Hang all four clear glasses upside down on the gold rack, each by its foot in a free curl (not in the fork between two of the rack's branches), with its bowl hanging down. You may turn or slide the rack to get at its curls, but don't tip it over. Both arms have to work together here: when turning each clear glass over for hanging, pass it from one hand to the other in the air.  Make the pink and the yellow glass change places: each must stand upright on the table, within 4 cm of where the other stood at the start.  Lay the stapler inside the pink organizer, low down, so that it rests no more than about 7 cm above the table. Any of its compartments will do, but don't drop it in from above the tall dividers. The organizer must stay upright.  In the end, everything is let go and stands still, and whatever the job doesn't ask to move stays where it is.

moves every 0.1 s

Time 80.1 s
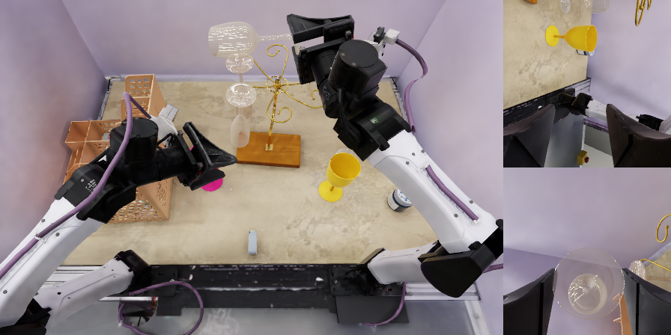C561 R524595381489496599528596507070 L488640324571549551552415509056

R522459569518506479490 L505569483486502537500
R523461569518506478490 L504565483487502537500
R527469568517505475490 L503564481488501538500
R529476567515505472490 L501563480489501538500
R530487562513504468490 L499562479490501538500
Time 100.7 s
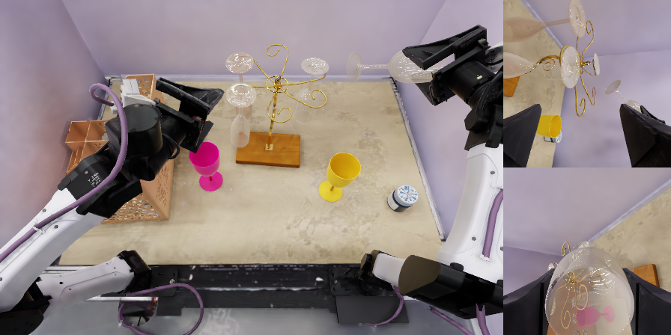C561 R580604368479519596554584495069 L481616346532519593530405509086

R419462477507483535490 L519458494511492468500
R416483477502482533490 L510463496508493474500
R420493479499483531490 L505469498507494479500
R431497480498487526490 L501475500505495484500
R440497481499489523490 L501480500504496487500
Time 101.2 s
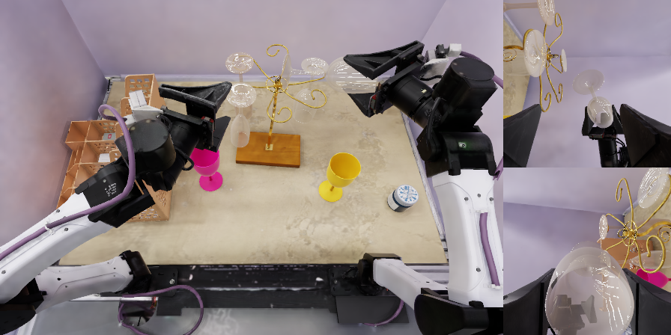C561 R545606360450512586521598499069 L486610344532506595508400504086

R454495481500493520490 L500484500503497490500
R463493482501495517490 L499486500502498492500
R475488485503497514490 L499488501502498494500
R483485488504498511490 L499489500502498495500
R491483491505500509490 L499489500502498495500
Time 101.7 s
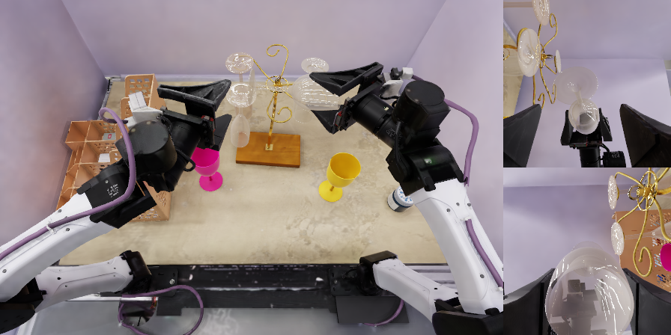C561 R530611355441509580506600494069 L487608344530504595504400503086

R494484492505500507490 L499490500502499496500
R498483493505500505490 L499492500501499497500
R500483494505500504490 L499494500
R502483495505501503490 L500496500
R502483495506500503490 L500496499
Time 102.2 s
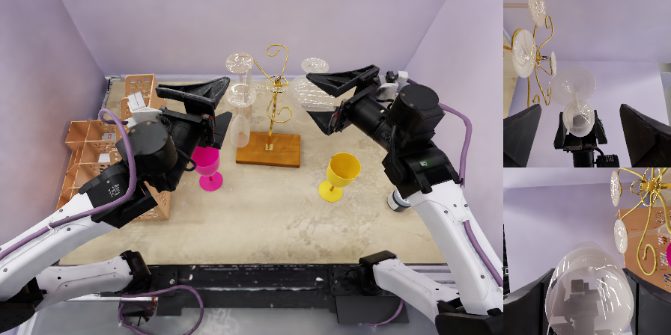C561 R528611354441507580503600493069 L486607344529503596502400502086

R502484494506500502490 L500495499
R502484494506500502490 L499495499
R502486494505500502490 L499495499
R501489496504500501490 L499496499
R500494499 L500497499
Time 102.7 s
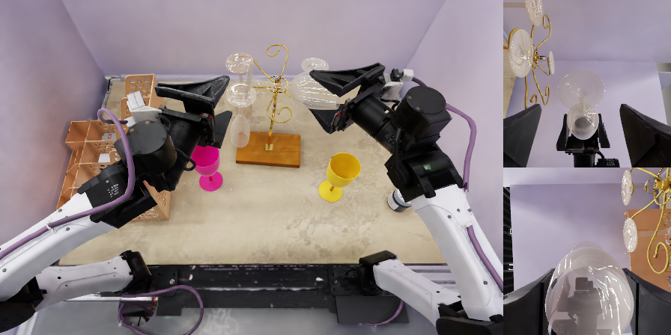C561 R529607353441502580502600499069 L486606344529502596501400502086

hold
hold
hold
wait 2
R493500497499497500490 L502501499
R486500492499495500490 L504501498
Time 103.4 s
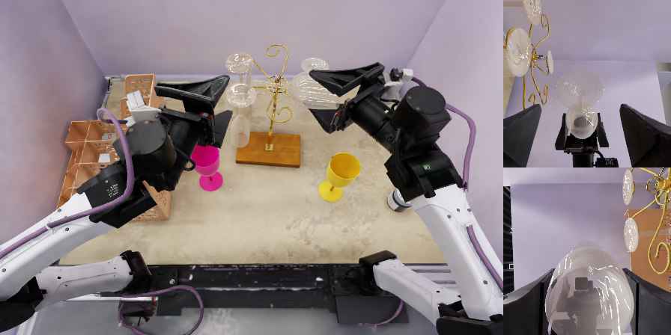C561 R528607352440502580502600499069 L487605344530502596500400502086

R480499487500492500490 L503501498
R479498484500491500490 L501502500
R480498483500492500490 L499502501
R480498483500492500490 L499502502
R483498485500493500490 L499502502
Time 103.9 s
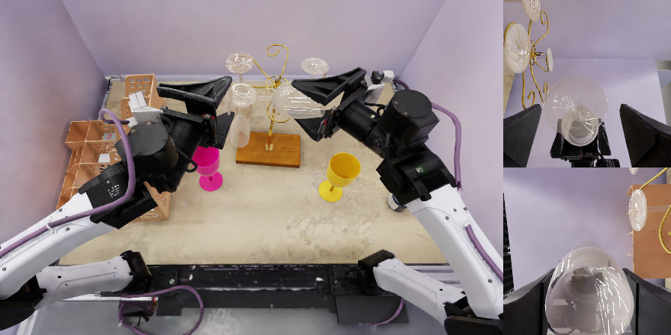C561 R519608346431502572502600499069 L488605343530502595501400502086

R488498488500494500490 L499502501
R494498494 L499501501
R497498497
R499498498
R500498498
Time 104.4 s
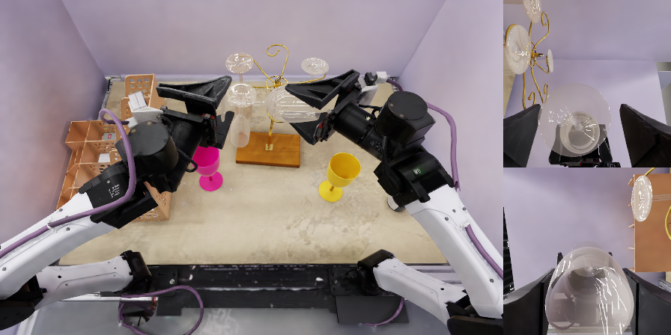C561 R516607344428502570502600499069 L487606343529502596501400502086

R500498498
hold
L500501500500500500466
L500501500500500500466
R500502500 L500501500500500500475
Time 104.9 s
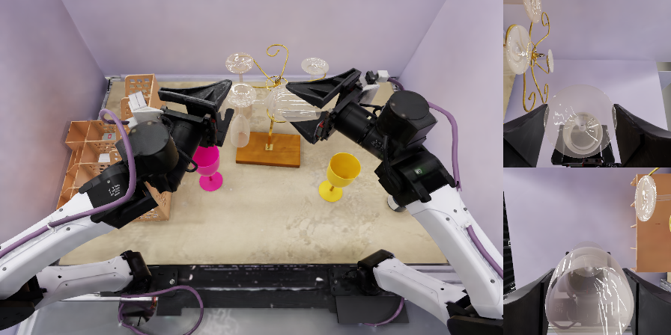C561 R517606344428501570501600499069 L487606343529502596501400502069

R500503500 L500501500500500500483
R500503500 L500501500500500500483
R500502500 L500501500500500500483
R500503500
R500502500
R499502500
R500502500
R500502500
R499502500
R499502500
R499502500
R500502500
R500502500
R500502500
R499502500
R499502500
R500502500
R500502500
R500502500
R499502499
R499502500
R500502500
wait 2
R499502499499499500519
R498503498499499500519
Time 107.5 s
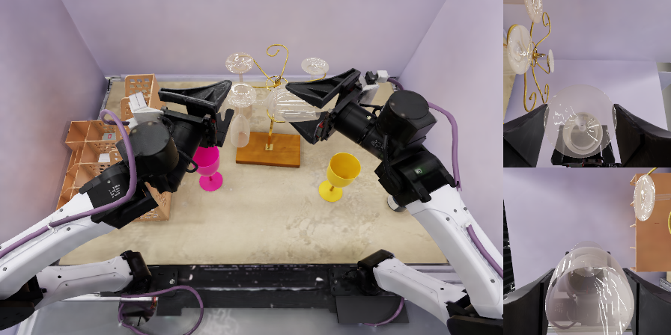C561 R516607344428502569502600498078 L487606344529502596501400502069

R511503490499498499517
R526502484 L500496500
R547508474503503495500 L500496500
R562514466506506491500 L499496500
R551533473509506481500 L500496500
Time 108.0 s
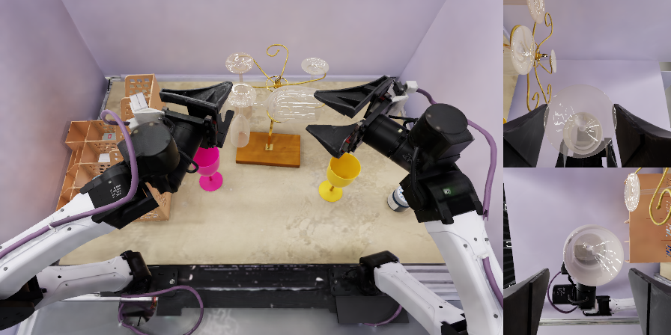C561 R531607336431503572505600501087 L487607344529503596502400502069

R533550485509505472500 L500496500
R516565499508502465500 L500496500
R514574510506504462500 L500496500
R519572513508505460500 L499497500
R525567513511507459500 L499498500501500500490
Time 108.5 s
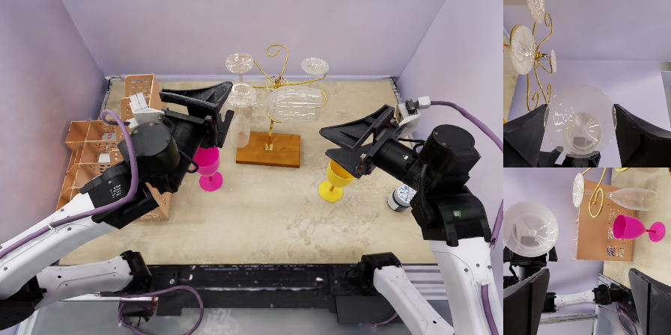C561 R538625332435520573539592510087 L487607344529503596502400502069

R530561513512507458500 L504498495501502507490
R533560513512507457500 L509499491501503514490
R536558513512507457500 L514499485502505523490
R538557512512506456500 L517498481503506530490
R541555511511506456500 L515502480504507535490
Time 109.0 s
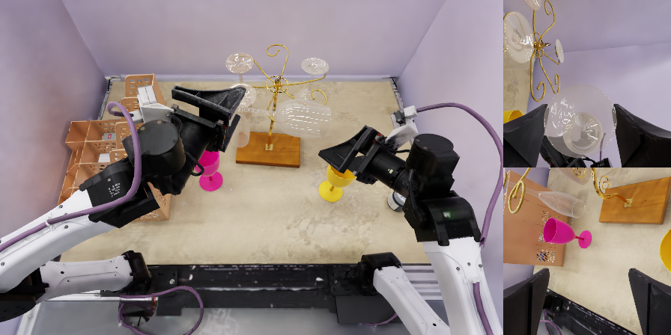C561 R547645335452538579575564515087 L493605339535506593520402499069

R541552511510505456500 L513506482505506538490
R541548510509504457500 L512512485505506540490
R541546509509503458500 L513515487506505541490
R539540508507503462500 L514518489506505541490
R536534507506503465500 L513519491507505541490
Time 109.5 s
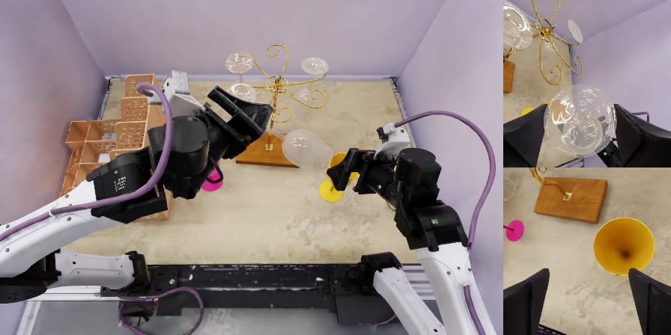C561 R559661336470549582595526519087 L502608333540517590558419489069

R530524507506503471500 L514520496507505541490
R526519506505502476500 L515519499508505540490
R522513506505503482500 L518519503509505540490
R518508506505503486500 L521520505509506540490
R514504506505503489500 L527518512511506540490
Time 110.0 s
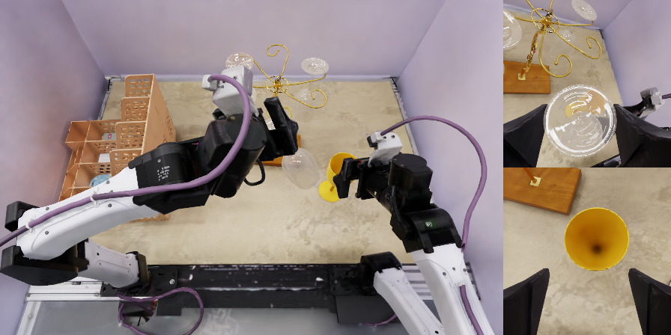C561 R564667336480553583598506520087 L513614333539527588585453477069

R512502507505503492500 L532515519512506539490
R510501507504503494500 L535513528512504536490
R508501506504503495500 L536511534513503533490
R508501506504503495500 L525508538511502527490
R508501506504503495500 L514505540510500522490
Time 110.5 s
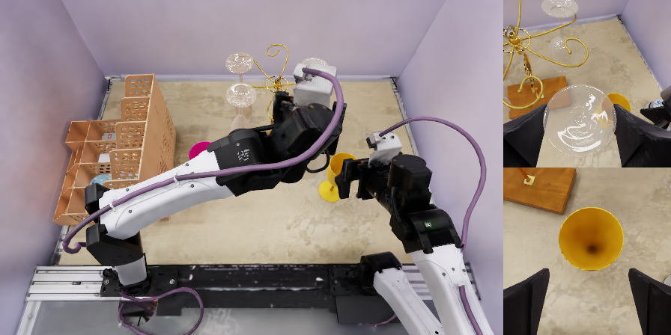C561 R565668336482552583598503519087 L531621343535530589594490466069

R507500505504502496500 L497499536507499514490
R504498504503502497500 L489493529505499508490
R502497503 L489491516504500504490
R500498502 L494490508503501502490
L497490503
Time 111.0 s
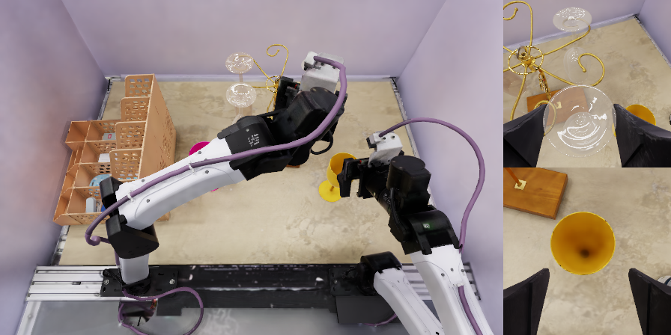C561 R567667337486550585598498517087 L530623351531530590594501467069

L497491502
L497491502
L496491502
L496491502
L497491502
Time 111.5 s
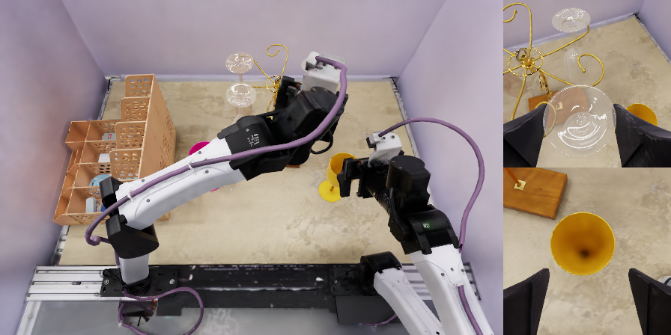C561 R567667337486550585598498517087 L530622351532530590594502466069

L497492502
L497493501
L498496500
L498498499
L498498499
L499498499
L499498499
L499498499
L499498499
L499498499
L499499499
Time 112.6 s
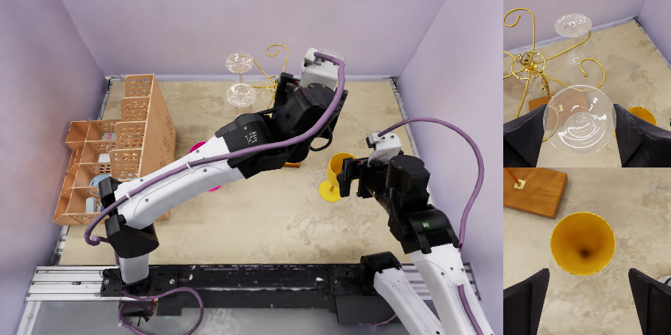C561 R567667337486550585598498517087 L530621352532529590594502466069

hold
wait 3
L500502500
L500502500
L499505506
L498509512
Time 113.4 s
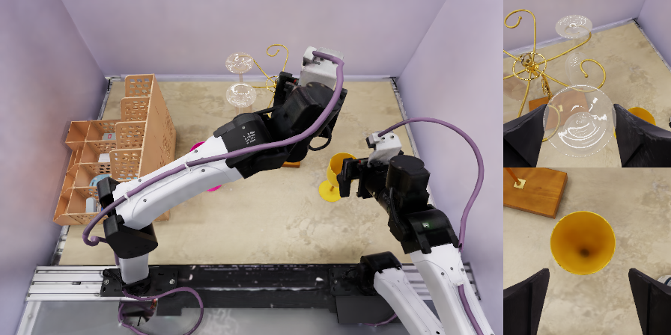C561 R567668337486551585598498517087 L529620352532528590594501466069

L496509518
L494508522
L495507523
L496507522
L496507520
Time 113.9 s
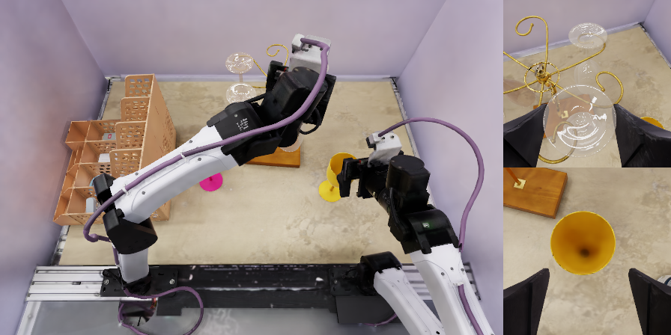C561 R567667337486551585598498517087 L525620360531528591595500468069

L495508519
L492509516
L489509514
L487507508
L487504504
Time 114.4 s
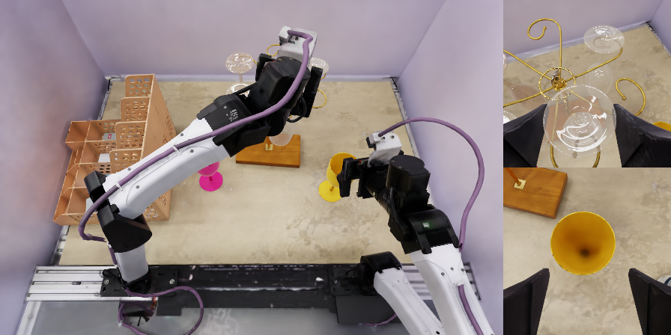C561 R567667337486551585598499517087 L520621365530529591595501468069

L488504500
L490505498
L492506498
L493508497
L495509496
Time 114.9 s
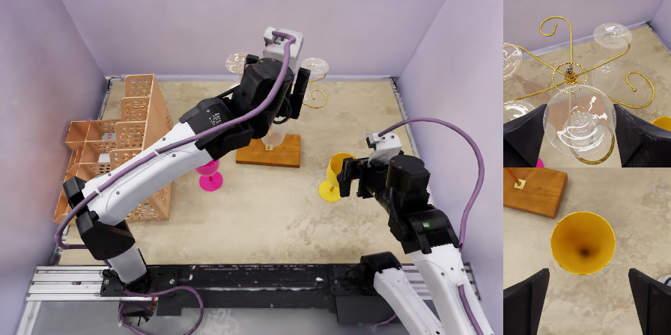C561 R567667337486551585598499517087 L515620363531529591594500467069

L495510495
L497509494
L498509493
L500509491
L501509491
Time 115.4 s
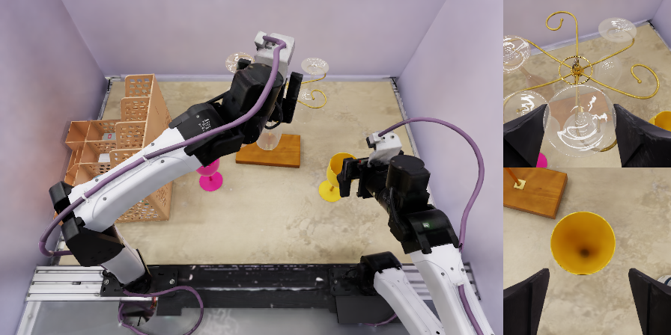C561 R567667337486551585598499517087 L512620360532528590594500467069

L502509490
L503510489
L505510489
L507512489
L510513491
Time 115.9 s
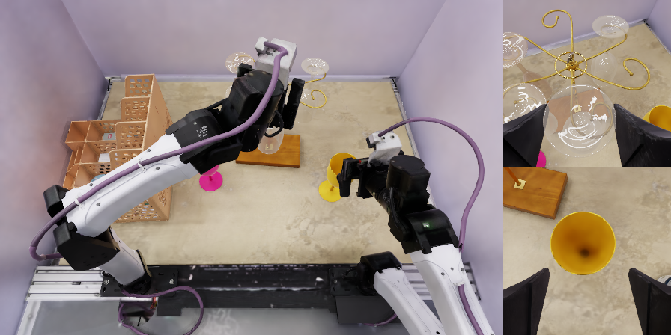C561 R567667337486551585598499517087 L512619356533527590594500465069

L511513493499498502490
L513514496499497502490
L514514499498497502490
L516513503498497502490
L518514506498498502490
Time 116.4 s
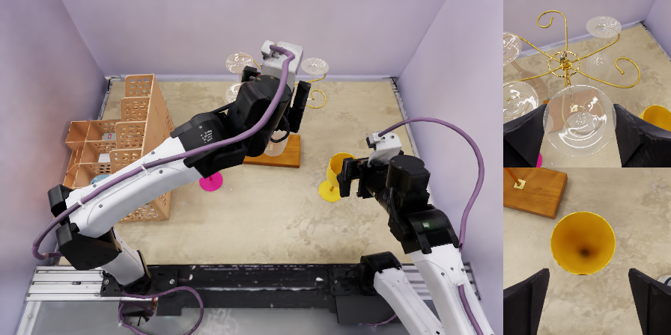C561 R567667337486551585598499517087 L515618355533526591594499466069

L517515509498498502490
L515516511498498503490
L513517511498498502490
L511519510498498502490
L509524507498499502490
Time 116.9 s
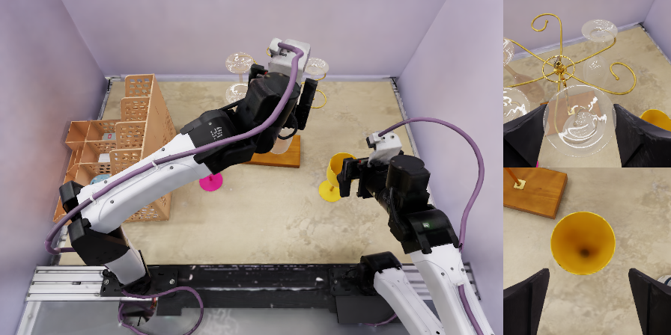C561 R567667337486551585598499517087 L518619356533526591594499466069

L509528507498499502490
L509534506498499502490
L508536506498499502490
L506532505
L505525504
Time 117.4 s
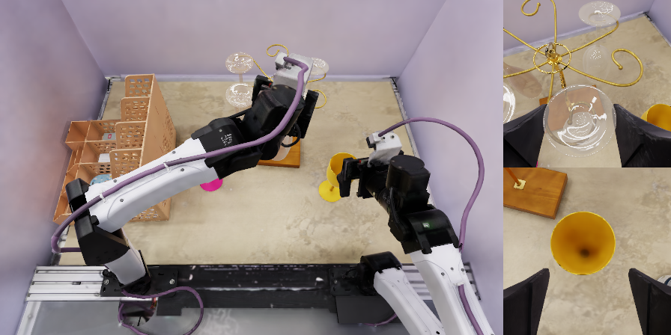C561 R567667337486551585598499517087 L519628357532529590594502466069

L503515504
L502508503
L502509503
L502509503
L501510502
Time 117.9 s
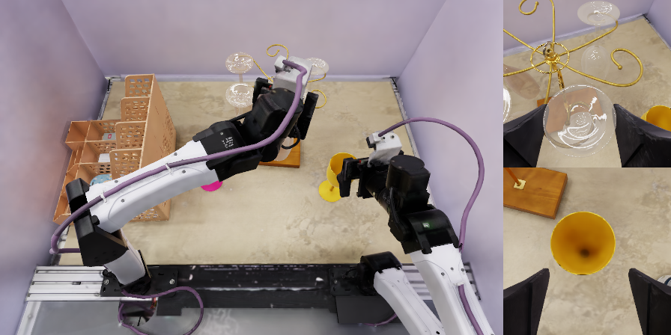C561 R567667337486551585598499517087 L520628357532528590594501466069

L501511502
L501509502
L500509502
L500509501
L500509501498499503490
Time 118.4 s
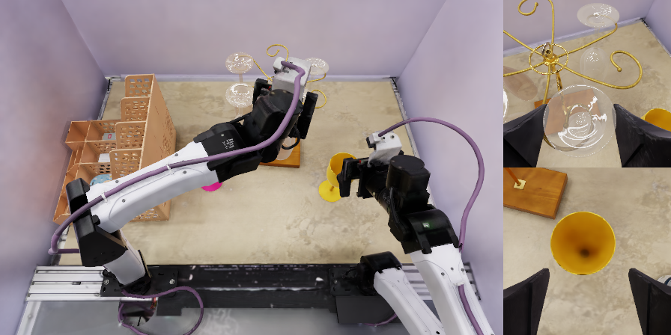C561 R567667337486551585598499517087 L520629357533526591594499466069

L500509500498500503490
L499508500498500503490
L499508500498500503490
L499508500498500503490
L499508500498500503490
L499508500498500503490
L499508500498500503490
L499508500498500503490
L499508500498500503490
L499507500498500503490
L500505500499500503490
L499502500499500503490
L500502500499500503518
L500502500499500503518
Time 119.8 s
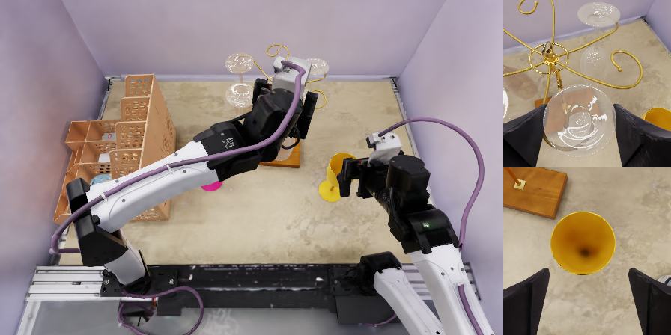C561 R567667337486551585598499517087 L520629357532527591594499466077

L500502500499500502517
L501503501
L501502501
L501502501
L501502501
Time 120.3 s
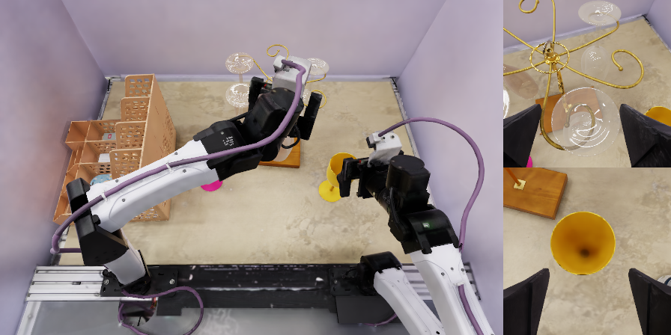C561 R567667337486551585598499517087 L520629357532528590594499467086

L501503500
L500503500
L500496500500500502500
L500490500
L500480498
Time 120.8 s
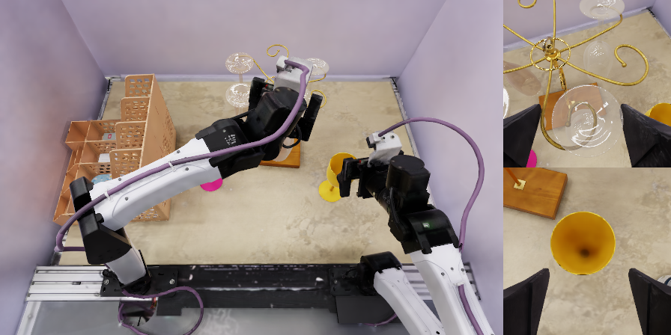C561 R567667337486551585598499517087 L519631358530533590594504467086

L500465495502500497500
L496462482502499493500
L491469469502499491500
L485487463500498492500
L480495459500498492500
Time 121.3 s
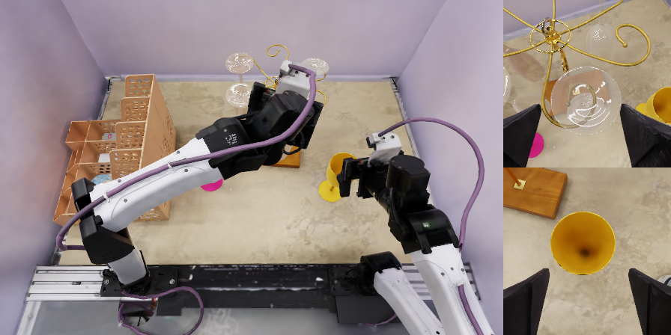C561 R567667337486551585598499517087 L517633351527540588594507467086

L471500465501497491500
L466504472501495490500
L457512482501493490500
L453515490501491489500
L447520499501489489500
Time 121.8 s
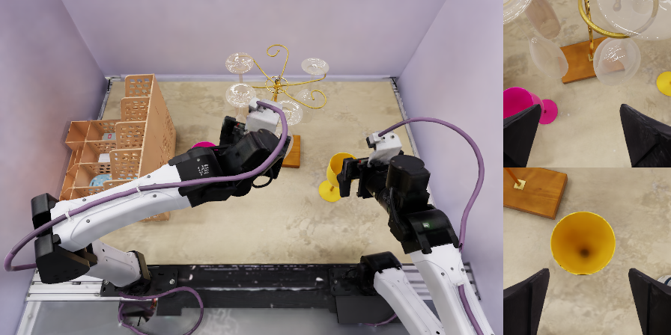C561 R567667337486551585598499517087 L499648341520548585595510472086

L445519507501487488500
L447518513502487487500
L452518513502489487500
L463516510503492487500
L470513509504493488500
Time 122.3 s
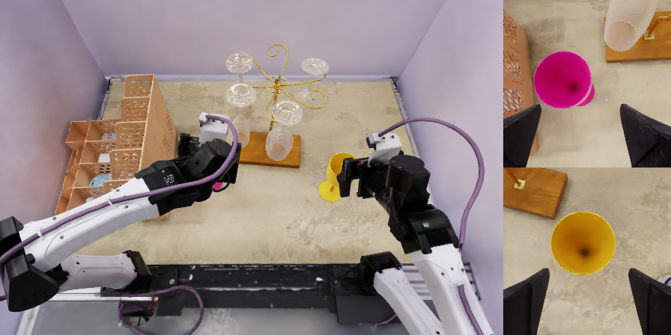C561 R567667337486551585598499517087 L472664343502554584599511490086

L482506508505496488500
L488502508506497488500
L496495508507498488500
L501491507507500488500
L508486507508501489500
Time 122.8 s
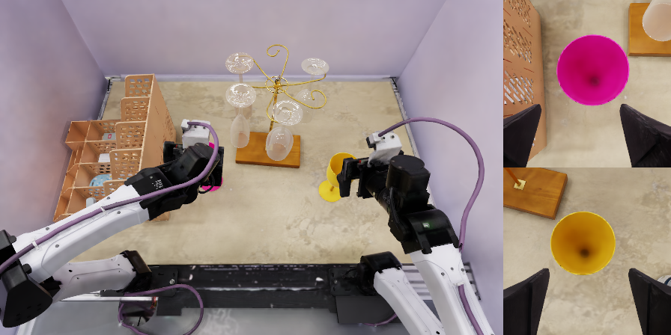C561 R567667337486551585598499517087 L463672344497557582599510497086

L511484507508502489500
L512482507509502490500
L512483507508502490500
L511483507509502491500
L511483506508502491500
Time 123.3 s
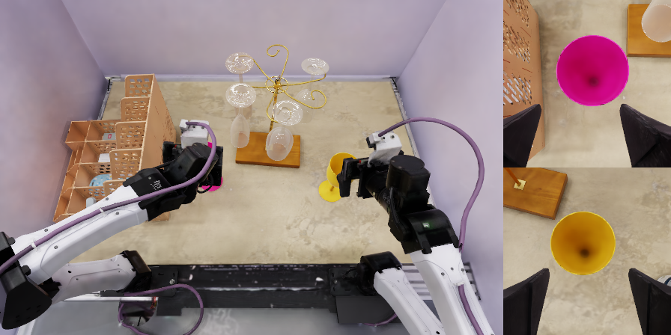C561 R567667337486551585598499517087 L464671344499556583600507496086

L511483506508501491500
L510485506507501493500
L509490506505501495500
L506495504503501497500
L504498502
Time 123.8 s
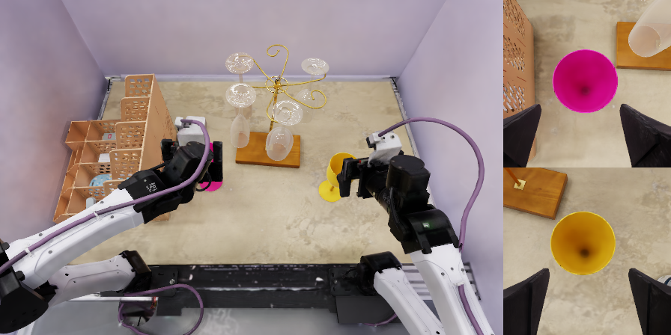C561 R567667337486551585598499517087 L466667345503551586600500496086

L502500500
hold
hold
hold
R496506505 L502508503
R492512510501500501500 L505514507
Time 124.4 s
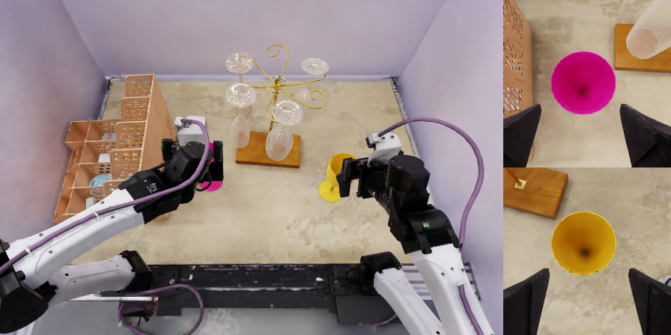C561 R566667338485550585598499518087 L466668346503550586600500496086

R491518514 L505519511
R494524517 L505520513
R498525517 L503518515
R499522518 L502515516
R498520517 L502515517
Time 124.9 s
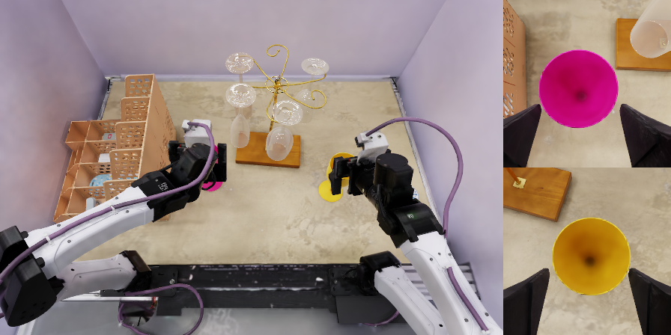C561 R563675342484551584598499519087 L467675349503551586600501496086

R499519517 L502516517
R499519516 L502517517
R499519516 L502516517
R499519514 L502516516
R500519513501501500500 L502515516
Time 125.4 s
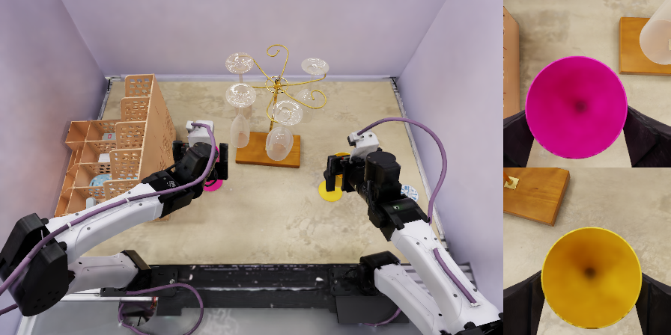C561 R562682347484552584598499519087 L467682354503552586600501496086

R501514509 L501510512
R501508506 L501504509
R502504503 L501500506
R502505501 L501499504
R503507500 L500501503
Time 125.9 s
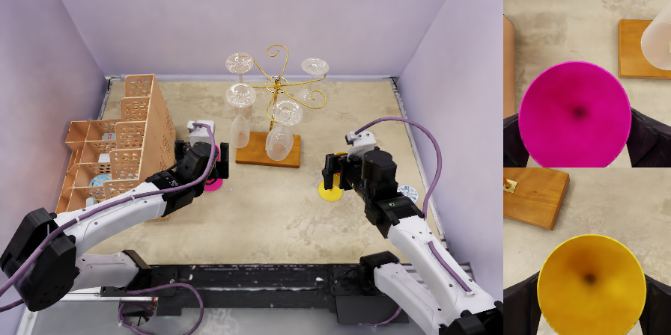C561 R562683350484551585598499519087 L468684356504551586600500495086

R503508499 L499501503
R503507499499501500478 L499502503500499501478
R501505499499501500478 L499502502500500501478
R501502500500501500484 L500501501500500500484
R501502500500501500485 L499501500500500501484
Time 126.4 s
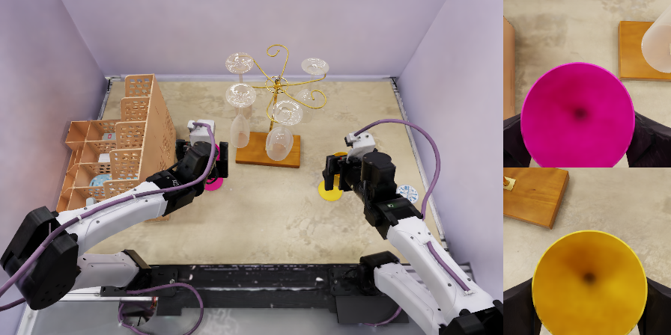C561 R562685349484551585598499519081 L468684357504550586600500495081

R501502500500501500485 L499501500500500500484
R501503498498501500490 L498502499499500501490
R502505497 L498503498
R502491497497502500490 L498490498498500502490
R501478497497503500490 L499477497498501502490
R482470489497503500490 L495451501498503501490
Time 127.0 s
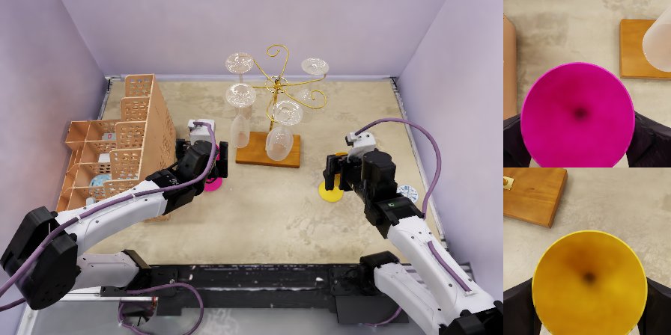C561 R562683349486552584599499517081 L468683356503552585600502495081

R463464483498502501490 L491427505499505498490
R447471472 L487407512501507496490
R449480467498503501490 L485403514501509496490
R452486466499506500490 L485414520499511499490
R452487468500508500490 L486427525496512502490
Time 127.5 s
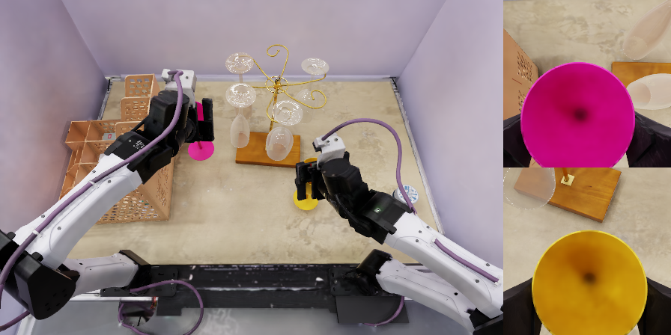C561 R537676337477554581596500528081 L462649367510547588600496491081

R446483474503509500490 L487442532495512504490
R443478481504510501490 L489452535494513505490
R439478492505512501490 L490461530495512504490
R436479499506512501490 L491463525496511503490
R434483507505512501490 L493469516498510502490
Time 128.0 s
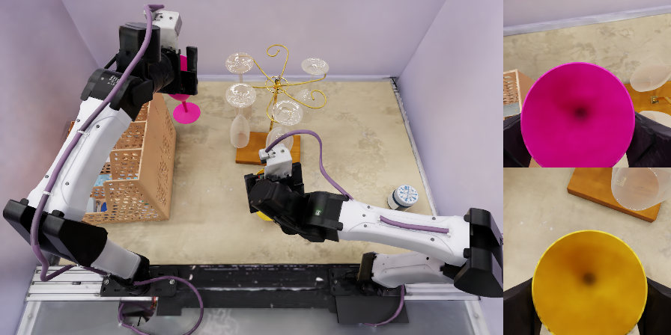C561 R507673330479553582597498526081 L455631384514550585599500484081

R432486511505511500490 L494473511499509501490
R434489521504510500490 L497480504499507500490
R435491528504509499490 L499483501499506500490
R444494539503509499490 L502487497500505499490
R452495548502510498490 L503488494500504499490
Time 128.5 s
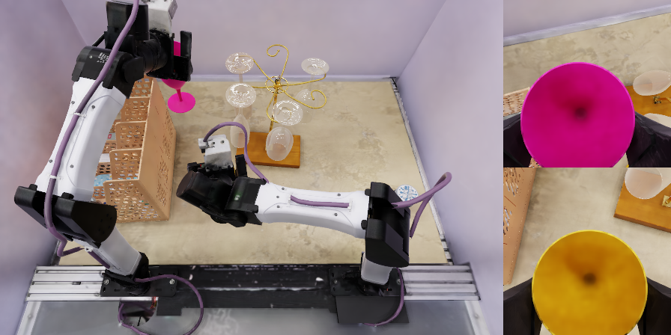C561 R476673339484552584598500519081 L453627389518552583598501479081

R468497553502510498490 L502489493501503499490
R480499556502510498490 L502488494
R493507544501507497490 L502487495502502499490
R497512532501505496490 L502487495502501498490
R501515518501502495490 L502487496502501498490
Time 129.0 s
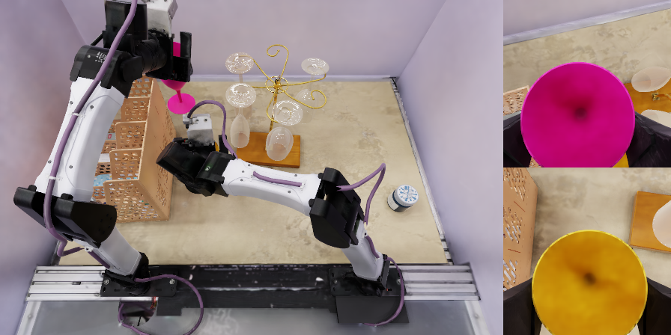C561 R468679357493552585600500508081 L453626388519553583597501477081

R499513510501501497490 L501490497
R499508506 L501495498
R501507504 L500498498
R504510503
R505512502501500497490
